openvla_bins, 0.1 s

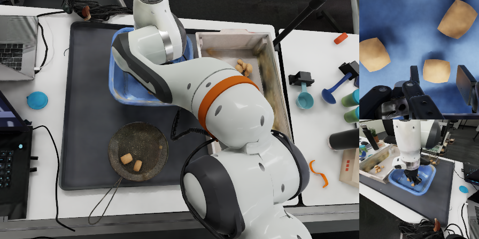R -116 -212 875, -15 25 96, -96 -25 -9, 41. Camera 855, 16 -23 -96

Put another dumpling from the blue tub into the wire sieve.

128 128 130 128 128 128 119
